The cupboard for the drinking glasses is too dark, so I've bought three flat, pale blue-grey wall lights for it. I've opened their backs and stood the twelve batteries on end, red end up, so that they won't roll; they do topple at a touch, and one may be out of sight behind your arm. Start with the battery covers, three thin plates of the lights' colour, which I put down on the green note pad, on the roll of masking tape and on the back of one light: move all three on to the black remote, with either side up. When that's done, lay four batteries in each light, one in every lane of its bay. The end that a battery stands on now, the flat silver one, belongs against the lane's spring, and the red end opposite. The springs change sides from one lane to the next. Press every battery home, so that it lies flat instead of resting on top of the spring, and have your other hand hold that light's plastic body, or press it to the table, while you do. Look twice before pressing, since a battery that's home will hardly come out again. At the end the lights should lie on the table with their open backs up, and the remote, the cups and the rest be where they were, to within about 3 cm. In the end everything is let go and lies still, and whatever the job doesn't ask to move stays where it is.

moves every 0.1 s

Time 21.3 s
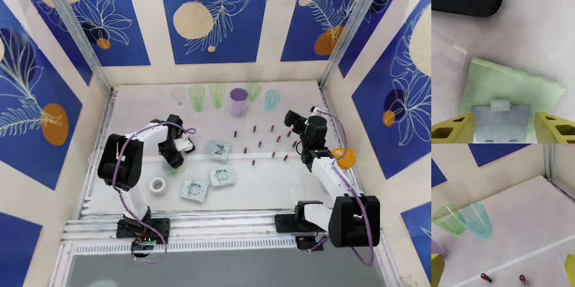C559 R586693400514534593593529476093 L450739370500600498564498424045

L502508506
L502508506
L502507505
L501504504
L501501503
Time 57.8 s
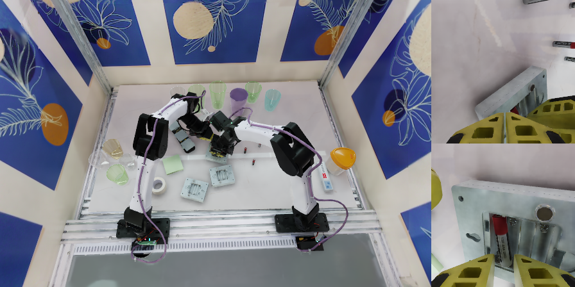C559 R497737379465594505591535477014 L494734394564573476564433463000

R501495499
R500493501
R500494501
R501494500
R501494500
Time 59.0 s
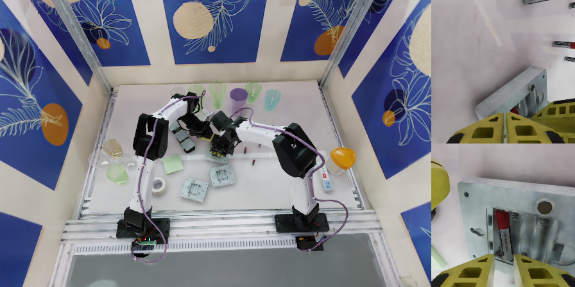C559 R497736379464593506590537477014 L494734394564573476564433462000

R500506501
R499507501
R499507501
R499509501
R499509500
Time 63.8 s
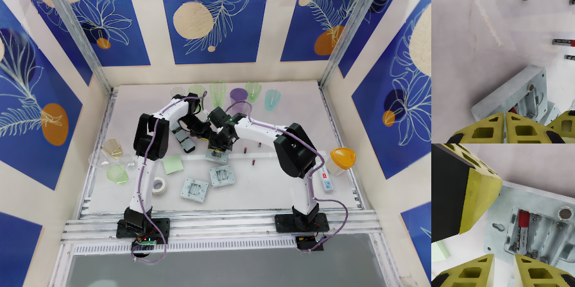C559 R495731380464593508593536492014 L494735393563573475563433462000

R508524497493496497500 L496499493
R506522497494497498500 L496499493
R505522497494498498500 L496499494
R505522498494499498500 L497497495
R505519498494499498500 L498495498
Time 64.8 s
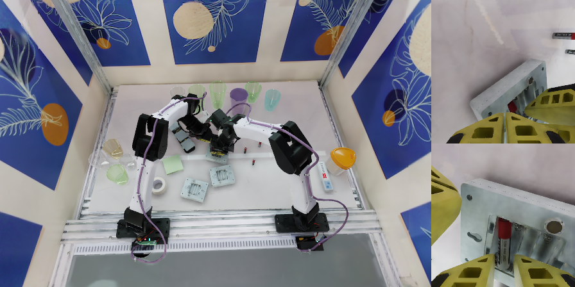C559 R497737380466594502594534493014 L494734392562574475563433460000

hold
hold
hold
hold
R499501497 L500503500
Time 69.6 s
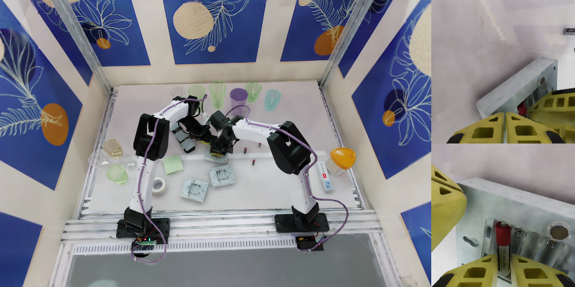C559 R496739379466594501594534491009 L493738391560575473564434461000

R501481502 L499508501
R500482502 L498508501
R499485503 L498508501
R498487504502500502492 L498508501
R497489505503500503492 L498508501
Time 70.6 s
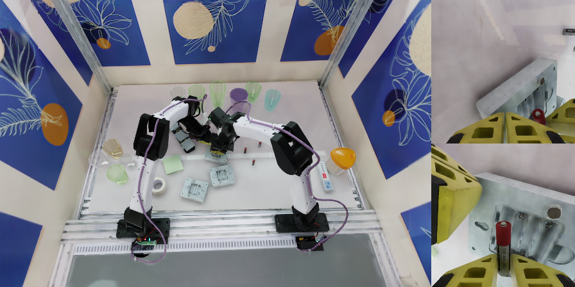C559 R496734379467594501594533491009 L493738391561575473564434462000

R500503502 L498507500
R500503501 L498507500
R500503501 L498507500
R500503501 L498507500
R500503501 L498507501
R500503501 L498508500
R499503501 L498507500
R499503500 L498507501
R499503500 L498508500
R498502500502502501492 L498507500
R498502499503504501492 L498507501
R497503499507508501492 L498507500
R498504497510511501492 L498507500
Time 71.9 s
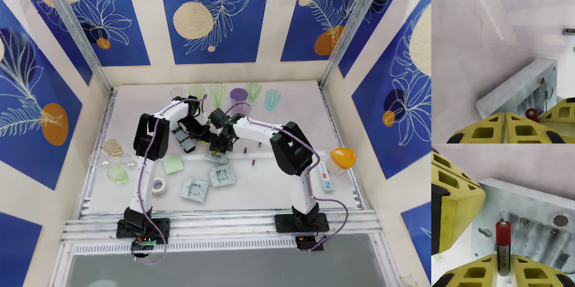C559 R495736379466594504593535489009 L493738391561575473564434462000

R497499497513514501492 L498507501
R494492502516516503492 L498507500
R495492504514514503492 L498507501
R496492504512512503492 L498507501
R498494503508509503492 L498507501
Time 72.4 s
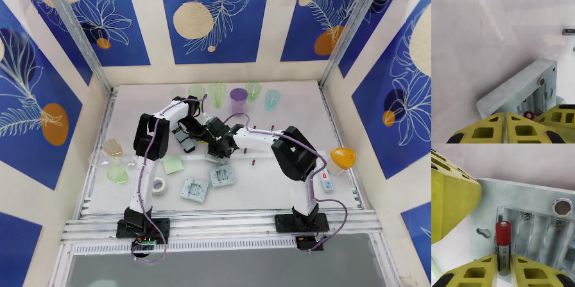C559 R494737379466592520591537483009 L493738391561575473564434462000

R500496502506507502492 L498507501
R501499501505505502492 L498508501
R502501500504504501492 L498507501
R503501499503503500492 L497507501
R503501498503502500492 L497507501
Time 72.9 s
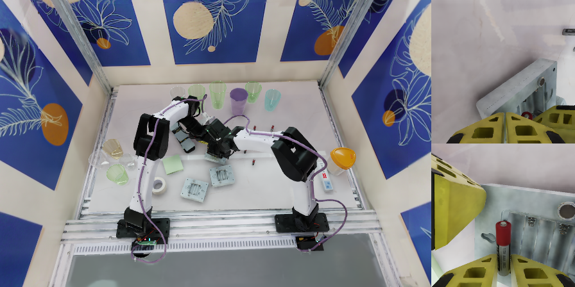C559 R493737380465591524590540481009 L493738391561575473564434462000

R503501498502502499492 L498507501
R503501498502502499492 L498507501
R503500498502502499492 L498507501
R503501498502502499492 L498507501
R503501498 L498507501
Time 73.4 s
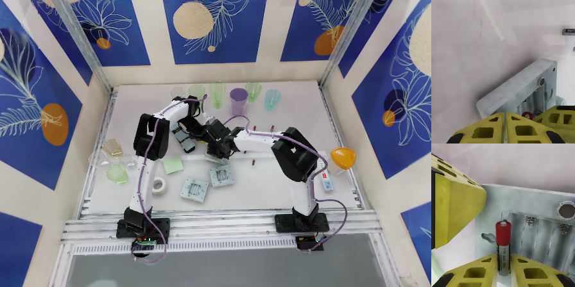C559 R493737380465590525590540481009 L493738391561575473564434462000

R503501498 L498507501
R503501498 L498507501
R503501498 L497507501
R503501498 L498507501
R503501498 L498507501
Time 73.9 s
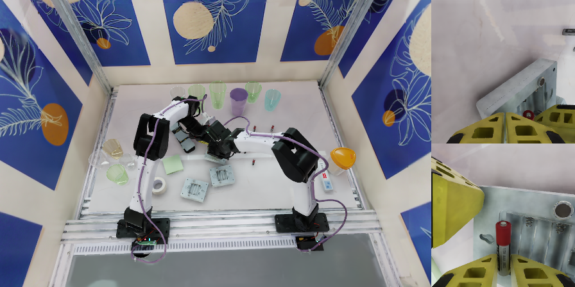C559 R494737380466590527589540480009 L493738391561575473564434462000

R502500498 L498507501
R501500497 L498507501
R501500498 L498507501
R501500498 L498507501
R501500498 L498507501
R501500498 L498507501
R501500498 L497507501
R501500498 L498507501
R501500498 L498507501
L498507501
L498507501
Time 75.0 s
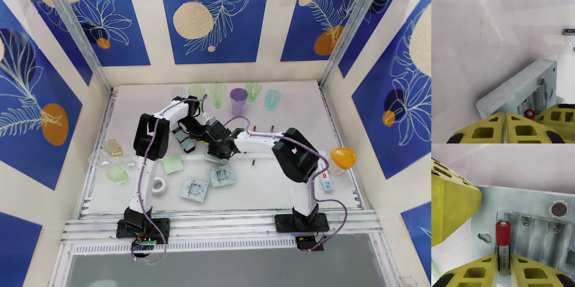C559 R494737380466590527590540480009 L493738391561575473564434462000

L498507501
L498507501
R500498500 L498507501
R499495500 L498507501
R500494501 L497507501
R500492502501501500492 L498507501
R499496503 L498507501
R498500504 L497508501
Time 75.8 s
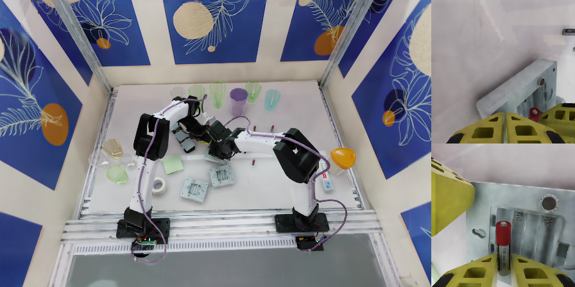C559 R495737379468591526590538480009 L493738391561574473564434462000

R496500505 L498508501
R496500505 L498507501
R496500505 L497507501
R496500505 L497507501
R496500505 L498507501
R496500505 L498507501
R496500504 L498507501
R496499504 L497508501
R496500504 L498507501
R496500504 L497507501
R497500503 L497507501
R498501502 L498507501
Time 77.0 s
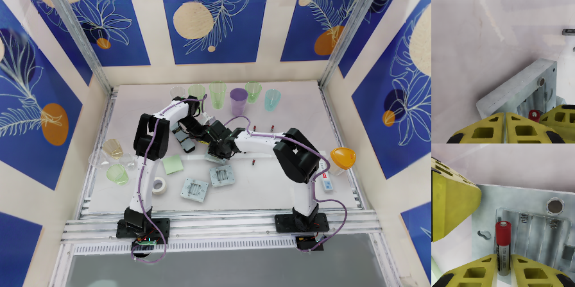C559 R494736379466590527590539480009 L493738391561574473564434462000

R499501501 L498507501
L498507501
L498507501
L497507501
L497507501
L497507501
L498507501
L498507501
L497507501
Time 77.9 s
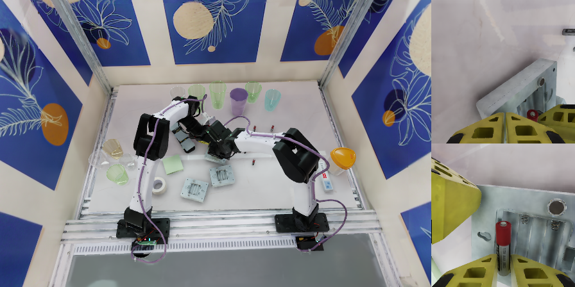C559 R494737380466590527590539480009 L493738391561574473564434462000

L498507501
L498508501
L497507501
R500499501500500500514 L497507501
R500499501500500500505 L497507501
L498507501
L498507501
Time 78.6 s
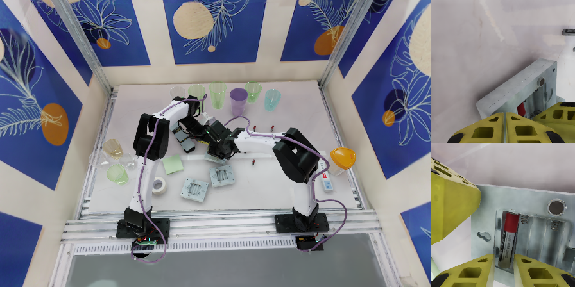C559 R494737380466590527590539480014 L493738391561574473564434462000

L497507501
L498507501
L498507501
R501496500 L497507501
R501492500 L497507501
R501488499 L498507501
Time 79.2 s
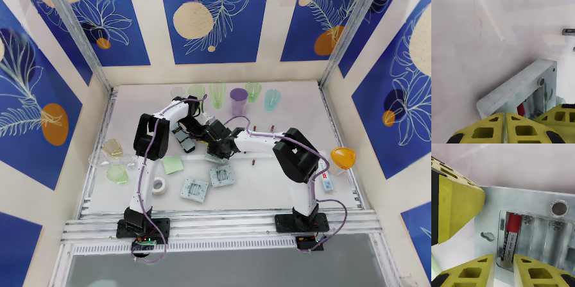C559 R494736380466590527590540480014 L493738391561574473564433462000

R501485499 L498507501
R502487499497500501500 L498507501
R505489497495500502500 L498508501
R506495495490499505500 L497507501
R507499494486499508500 L497507501
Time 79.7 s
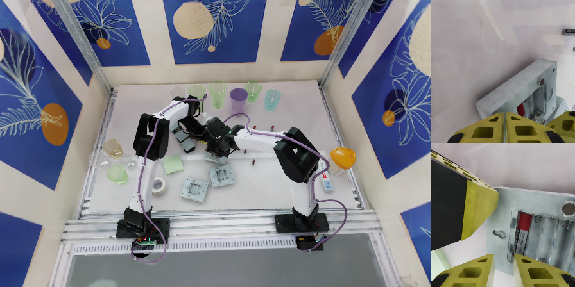C559 R493733381464590525589541479014 L493738391561574473564433462000

R507501496485499509500 L497507501
R506504495486499508500 L498507501
R503504493489498506500 L498508501
R501505491491498504500 L498507501
R501503492493498502500 L497507501
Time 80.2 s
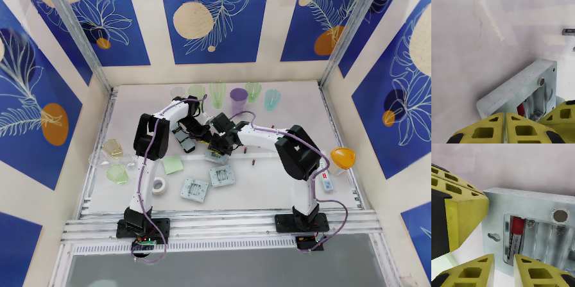C559 R494734381458589516586545475014 L493738391561574473564433462000

R502502493495499501500 L497507501
R503502494495499501500 L497507501
R504502495495499501500 L497507501
R504501495496499500500 L498507501
R504501497 L498507501
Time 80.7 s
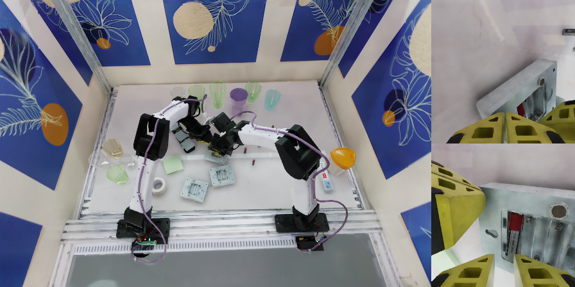C559 R494734380457589513585545474014 L493738391561574473564433462000

R502501497 L497507501
L498507501
L497507501
L497507501
L497507501
L498507501
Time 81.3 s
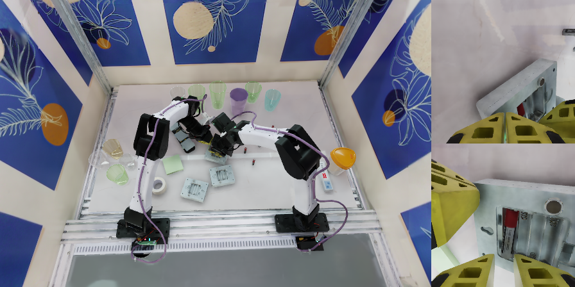C559 R495735379457590511586544473014 L493738391561574473564433462000

R499502500501500500494 L498507501
R498504499501500500494 L498507501
R498505500 L497507501
R498506500 L498507501
R498507500 L498507501
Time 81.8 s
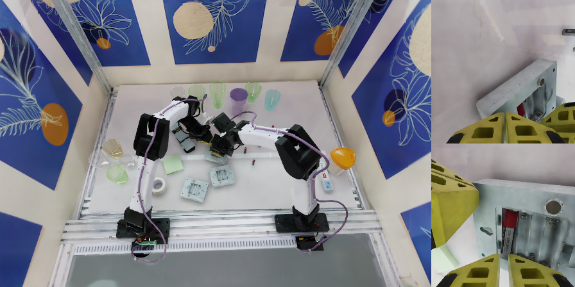C559 R495735379457590511586544473006 L493738391561574473564433462000

R498508500 L498507501
R498508500 L497507501
R499509499 L497507501
R501512498500500500500 L497507501
R503516496499500499500 L498507501
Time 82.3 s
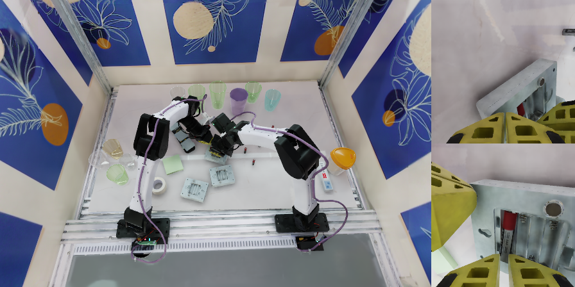C559 R495736379457590511586544473005 L493738391561574473564433462000

R508525491497501496500 L498507501
R512532487495501493500 L497507501
R515534484494501492500 L497507501
R517538482493501490500 L497507501
R517536482493501491500 L497507501
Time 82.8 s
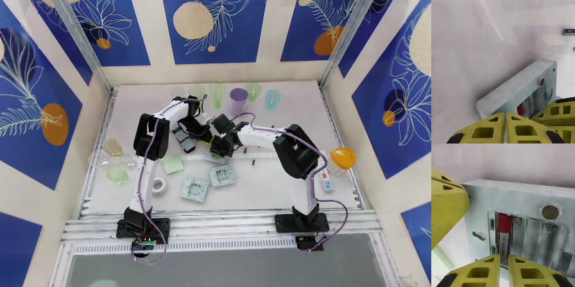C559 R495737379458590510586544473005 L493738391561574473564433462000

R518535483493501491500 L498507501
R511522490497501495500 L498507501
R503509497500501499500 L497507501
R503510497 L497507501
R503510496 L497507501
R503510496 L498507501
R503510496 L497507501
R503510496 L497507501
R503510496 L497507501
R503510497 L497507501
R503508498 L497507501
R504507497 L497507501
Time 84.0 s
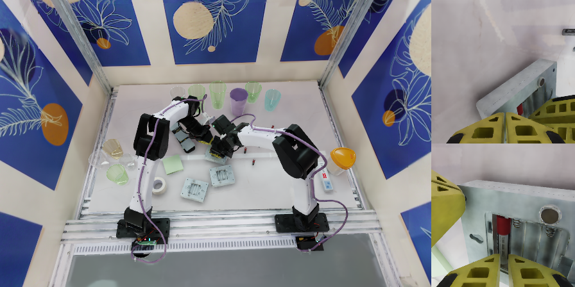C559 R495738379457590511586544473005 L493738391561574473564433462000

R504507497 L497508501
R504507497 L497507501
R504507497 L498507501
R504507497 L497507501
R504507497 L497507501
R504507497 L497507501
R504507497 L497508501
R504507497 L497507501
R504506497 L498507501
R502502498499500499500 L497507501
R500497500500500500500 L497507501
R500490500 L497507501
R500483500 L498507501
R501473501 L497507501
R501464501 L497507501
R512457505496506500500 L497507501
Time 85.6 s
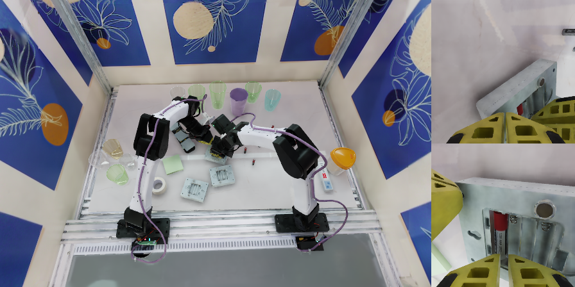C559 R496737378459591509587542472005 L493738391561574473564433462000

R523452509493512501500 L497507501
R522455509494512502500 L497507501
R529456510493513502500 L497507501
R531458508492512503500 L497507501
R533460507491512503500 L497507501
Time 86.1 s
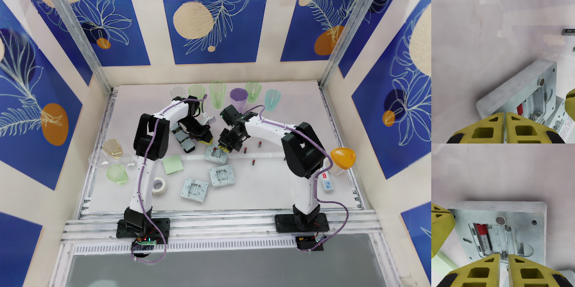C559 R507731383463593506582535456005 L493738391561574473564433462000

R537461508491513504500 L497507501
R538461508491512504500 L497507501
R539462507491512504500 L497507501
R525465504495508504500 L497507501
R526467502495507504500 L497507501
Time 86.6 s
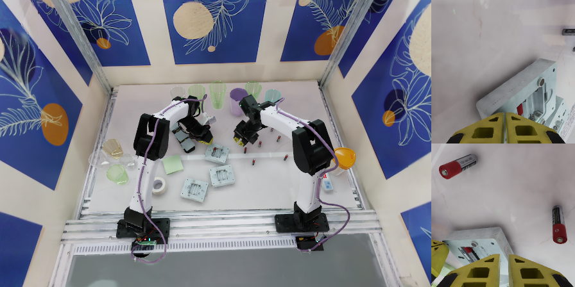C559 R523729388465594501573528438005 L493738391561574473564433462000

R529468502494507504500 L497507501
R535467505493508504500 L497507501
R528468506496507503500 L497508501
R528473504495506503500 L497507501
R529477501494506503500 L497508501
